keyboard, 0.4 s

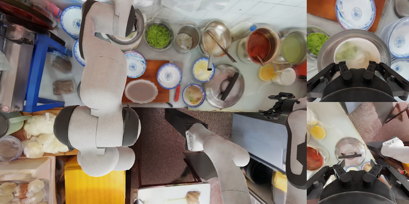R 692 619 -81, 0 100 -1, -59 -1 -80, 85. L -51 802 340, -4 100 0, -97 -4 -25, 63. Camera 969, 14 99 -9, 99 -14 0

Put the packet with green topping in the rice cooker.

L> a1 f33 w2 x40
